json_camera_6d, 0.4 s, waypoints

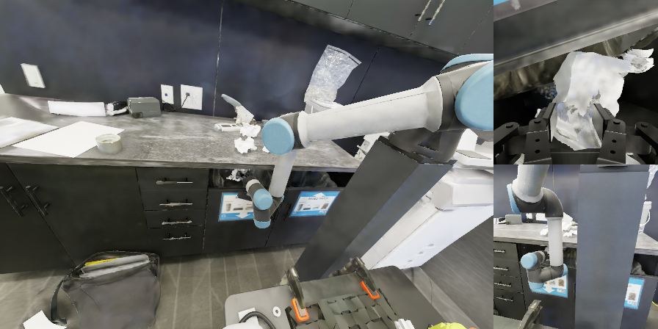R -17 55 964, -30 -33 89, -86 -30 -41, 36. Camera 431, 18 -83 -53
{"arm": {"position": [-0.017, 0.055, 0.964], "rotation": [-0.403, 0.895, 0.192, -0.863, -0.301, -0.405], "gripper": 0.036}}

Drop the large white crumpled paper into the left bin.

{"arm": {"position": [-0.016, 0.055, 0.963], "rotation": [-0.402, 0.896, 0.187, -0.863, -0.303, -0.404], "gripper": 0.085}}
